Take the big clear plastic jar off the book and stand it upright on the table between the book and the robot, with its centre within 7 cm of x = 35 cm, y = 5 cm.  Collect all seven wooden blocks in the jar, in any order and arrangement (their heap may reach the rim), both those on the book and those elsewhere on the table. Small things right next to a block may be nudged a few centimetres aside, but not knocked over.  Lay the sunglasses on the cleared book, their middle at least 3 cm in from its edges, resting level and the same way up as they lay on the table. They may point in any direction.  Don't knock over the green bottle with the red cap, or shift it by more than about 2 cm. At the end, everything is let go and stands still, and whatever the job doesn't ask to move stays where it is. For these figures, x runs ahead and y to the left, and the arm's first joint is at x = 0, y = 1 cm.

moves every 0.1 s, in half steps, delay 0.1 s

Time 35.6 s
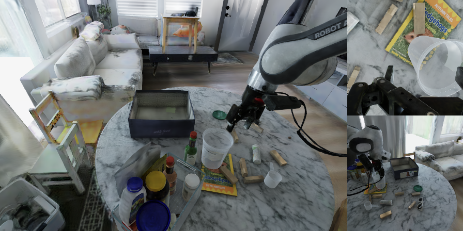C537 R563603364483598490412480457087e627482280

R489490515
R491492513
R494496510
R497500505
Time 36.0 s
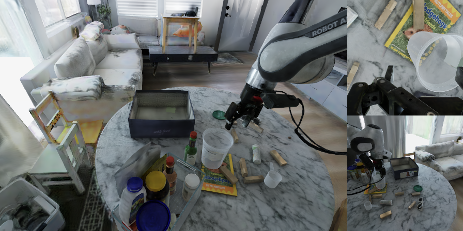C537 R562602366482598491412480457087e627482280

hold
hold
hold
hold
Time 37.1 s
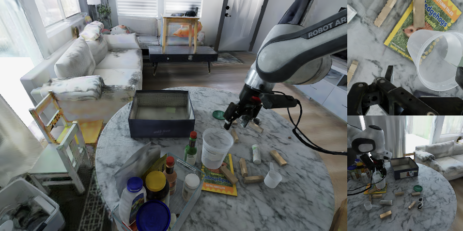C537 R561604367481598491412479457087e626483282

R489548507
R488544503
R487542499
R489540497
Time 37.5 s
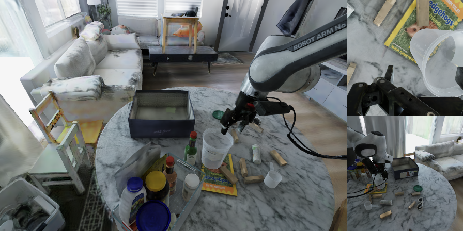C537 R560611368482598491412479457087e623485285

R491530496500500500460
R493520498500500500460
R493510498500500502460
R493502498500500502460
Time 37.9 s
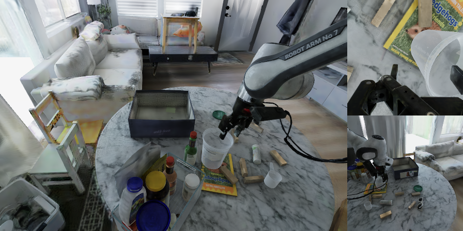C537 R559616368482598491412480457067e621487287

R495500497500500502460
R495500497500500500460
R495500497500500500460
R498500499500500500460
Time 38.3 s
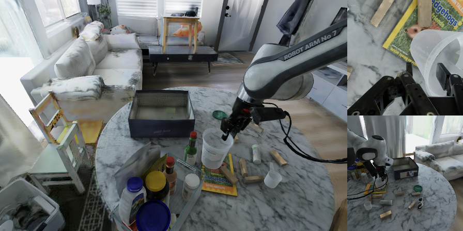C537 R559616368482598491412479457035e621487288

R500502500500500500469
R502502501500500500478
R504472501500500500487
R504442499500500500495
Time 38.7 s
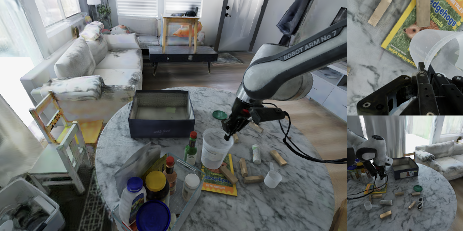C537 R558616367481598491412479456005e621486287

R519420467500500500495
R534406430498500499495
R550426401
R561450382
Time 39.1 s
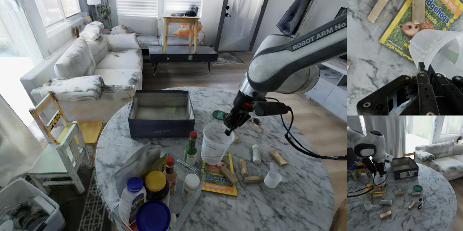C537 R558608367480598492413478456005e624484284

R565474373
R565490373
R562494377
R559494382
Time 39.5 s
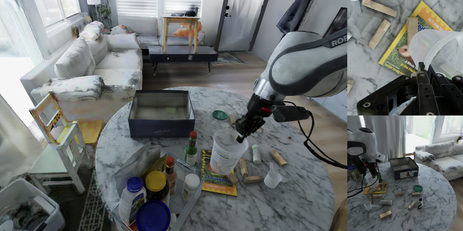C537 R565605352480597489413478456005e631479273

R558494385
R557494387
R557496387
R557498387
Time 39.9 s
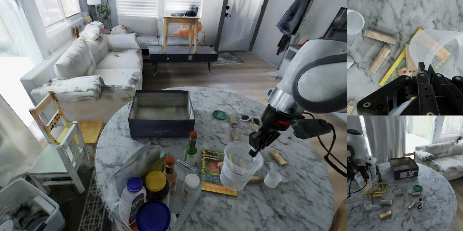C537 R571606338481598489413478456005e638476263

R552498392
R541496416
R536502429
R531510441
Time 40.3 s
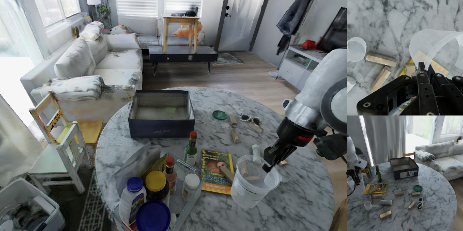C537 R577607326482598489413479456005e645476254

R526514446
R521516450
R516512455
R513508462
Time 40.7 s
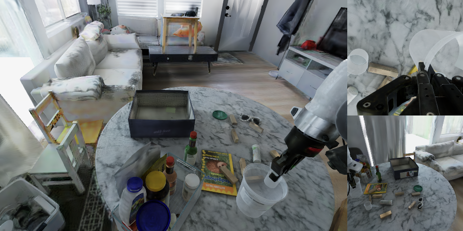C537 R580610320482598490413480456005e648476250

R510506465
R510504467
R508504467
R509504469
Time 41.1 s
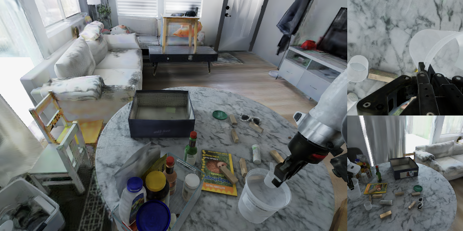C537 R581611317482598490413480456005e649476249

R508502473
R505500478
R503496481
R502496483
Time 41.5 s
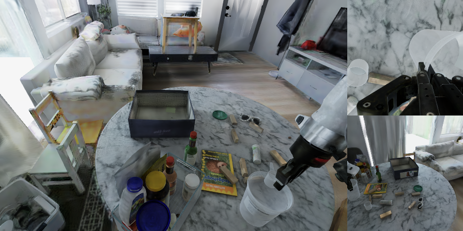C537 R582612316482598490413480456005e650476248

R502496483
R502496483
R502496485
R501496489
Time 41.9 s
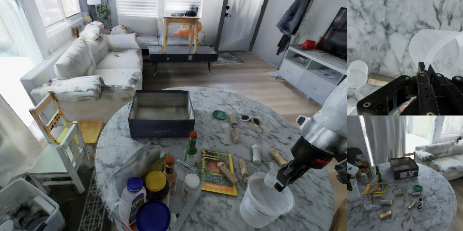C537 R582612315482598490412480456005e650476247

R501496496
hold
hold
hold
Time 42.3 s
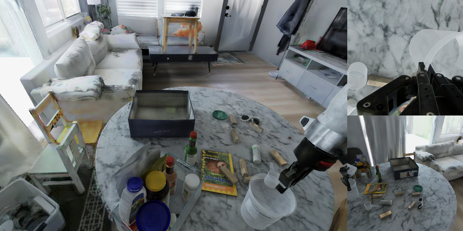C537 R582612313481598491412479457005e652476245

hold
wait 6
R500520502
R500538502
R499540502
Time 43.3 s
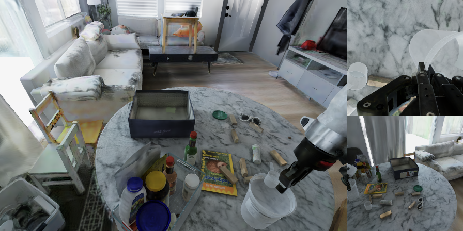C537 R582612313481598491412479457005e652476246

R500536500
R502524501500498500525
R500514502500498500525
R500504502500498502524
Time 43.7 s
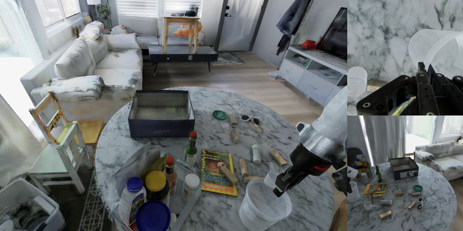C537 R582617313482598490412479458010e649476250

R499500502500498502515
R499472502502496501507
R499444502
R499436529495504497516
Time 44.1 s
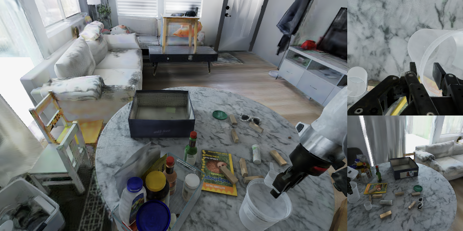C537 R582617314481598491412479458030e649476250

R503434553485514491516
R509446568483520488513
R511480580478522485505
R510514584475524483500
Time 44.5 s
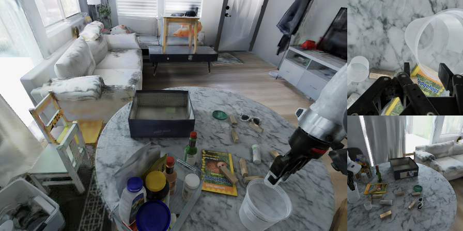C537 R581608320481597488410478463046e649476250

R507540587472524480500
R506554591470524479500
R503558594470524479500
R501558597470524479500
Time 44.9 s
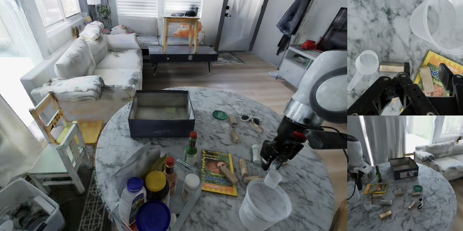C537 R581611332484597480405480477046e640476262

R501556597470524479500
R501554595470524479500
R499552595470524481500
R500552593470526481500
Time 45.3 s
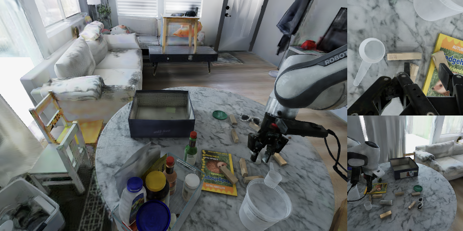C537 R581619345488595470402485491046e629481280

R498550585471524482500
R498546575473522484500
R497538563476520487500
R495524545481514490500
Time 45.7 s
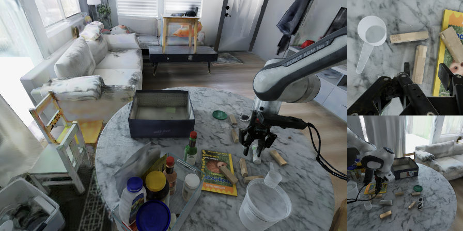C537 R582627357491592462400492504046e622490294

R494518532482514492500
R495514522484512494500
R496512517484512494500
R498510515486510495500
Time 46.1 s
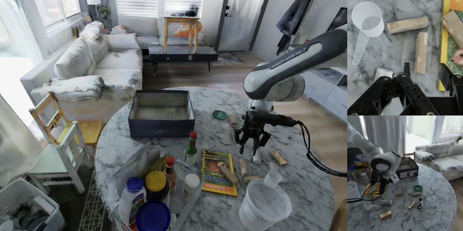C537 R581631362492590457401496509046e619496301

R497508513486510495500
R499508511486510495500
R499506511486510495500
R499504511487510497500
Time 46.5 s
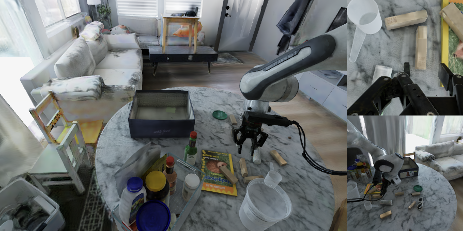C537 R581634364492589455401498513045e617499305

R499500506489508497500
R499496504491506498500
R500492500491504498500
R500488498492504500500
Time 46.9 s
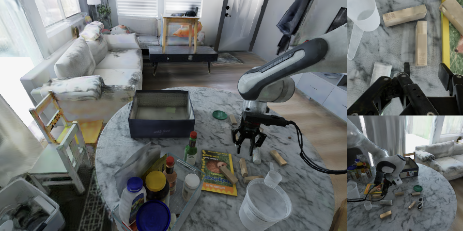C537 R581636365492588453401499515045e617502307

R499488496492504500500
R499488496494504499500
R500490498494504499500
R500494498
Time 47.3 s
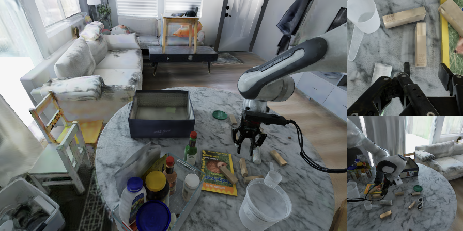C537 R581635365492587452401500516045e617502307

hold
hold
R498502499
hold
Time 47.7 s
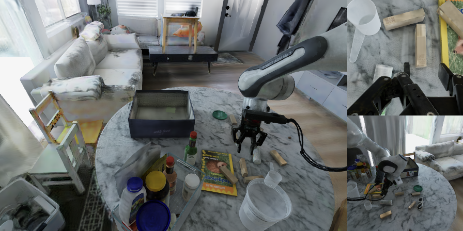C537 R581634365491586450401500517045e617502308

hold
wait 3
R497524486502498500500
R495550470
R492566461
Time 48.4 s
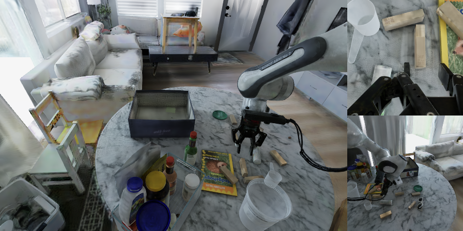C537 R581635364491586450401500517045e617503308

R496560468504498499460
R499544480504498499460
R500524492506498501460
R501512498506498501466
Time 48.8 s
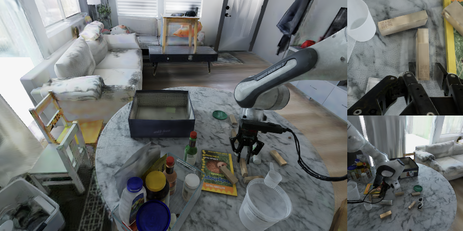C537 R580642360492585448401501516029e615505310

R500508498507498502475
R501508498507498502484
R501468498508498500485
R501430496510498500485
R500384484518502498485
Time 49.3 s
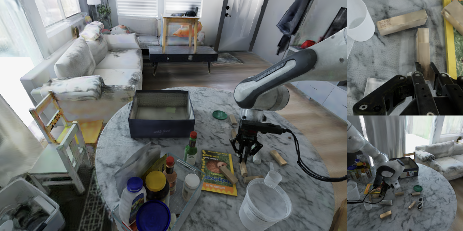C537 R579642360492585449401501517015e616504309

R502350465525504494490
R508330440533508490490
R514370441528506489490
R516376432533508490490
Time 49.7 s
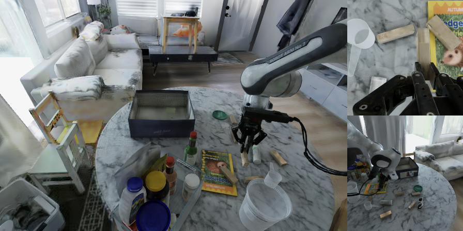C537 R576621358492591458402501520015e620492296

R518386421538510488490
R515380410546512487490
R509384385550514488490
R501388364555514489490
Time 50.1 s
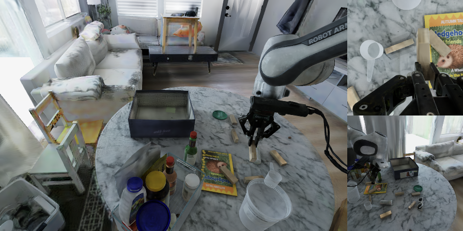C537 R576606351497596471404504526015e628482279

R502422359549512492490
R506454365544510493490
R509480378538508497490
R511498396534508498490
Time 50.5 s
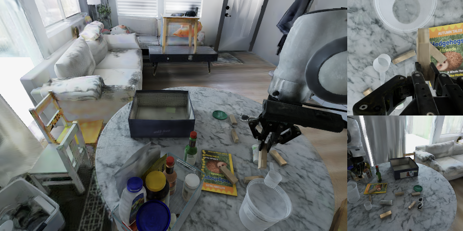C537 R573594333502600492406505534015e642476257

R509504413531506499490
R509506430527504500490
R509504452519500502490
R509506463517500502490
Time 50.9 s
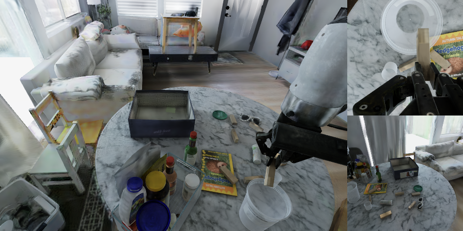C537 R572594320505600503408504538015e649476246

R507508471516500500490
R505510472516500500490
R504512474516498500490
R504510476515498502490
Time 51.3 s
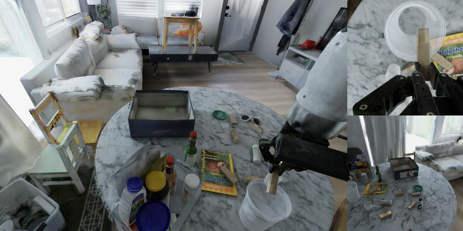C537 R572594315507599508409503541015e651477241

R505510478513496503490
R505508478513496503490
R505508478513496503490
R504506484513496503490
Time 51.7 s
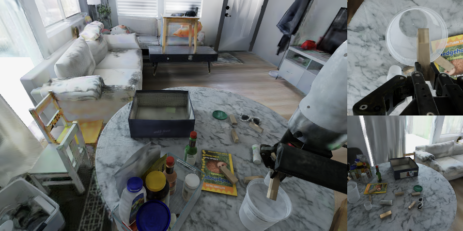C537 R572595313508599511409503542015e652477239

R505504488511496503490
R505502495509496502490
R505502497507496502490
R506502499507494502490
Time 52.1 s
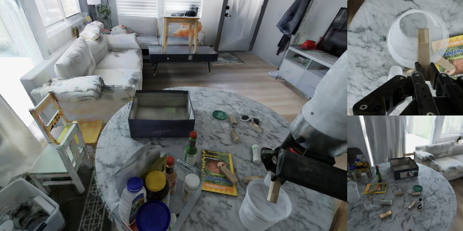C537 R572596312509599513410502542015e652478238

R506502499507494502490
R505502497505496503490
R503502497
hold
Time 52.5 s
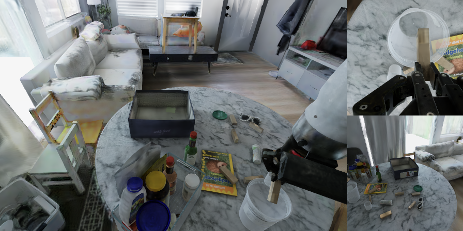C537 R573596311508599515409501541015e653478238

hold
hold
hold
hold
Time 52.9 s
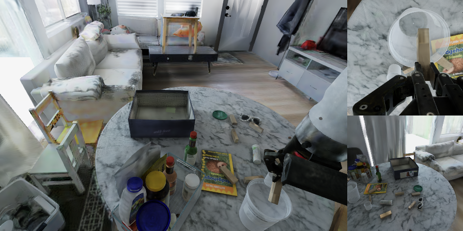C537 R573596311507598516409500541015e654478237

hold
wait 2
R495518503507498504490
R494534508515496509490
R496564507517496510490
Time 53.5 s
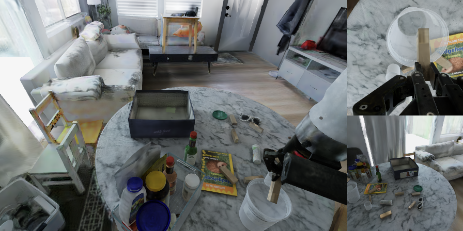C537 R572596312505598518408498540015e654478237

R499586504515496509490
R503592503512498505490
R503598505507500502490
R501602506
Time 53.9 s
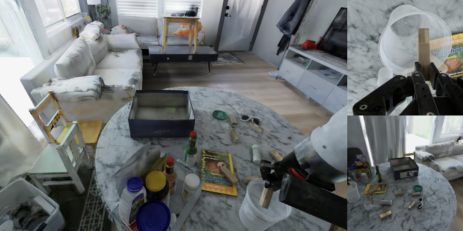C537 R572607312499597526408489537015e650477239

R499606504
R497588503
R496568501494502499490
R492542502494502499514
